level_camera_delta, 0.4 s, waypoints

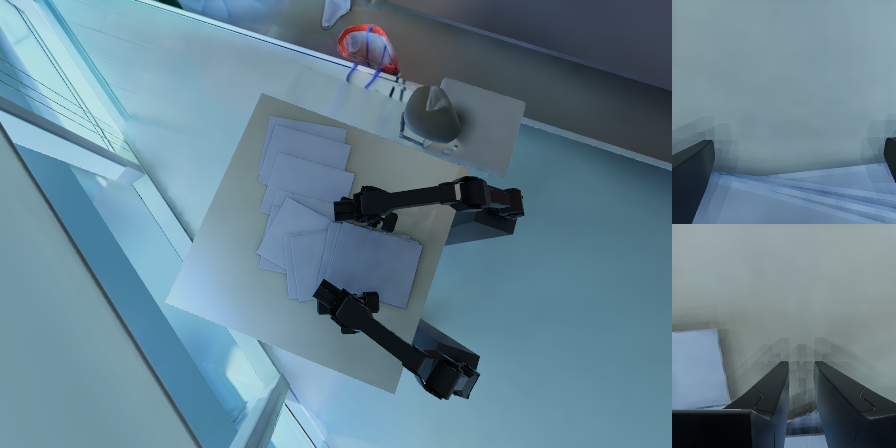R 100 1051 153, 1 100 0, 95 -1 -32, 12. L 38 1052 -114, 0 100 2, -100 0 -3, 83. Camera 1070, 0 99 13, 100 0 0

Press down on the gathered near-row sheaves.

R477505493500500501492 L492504504500490500499
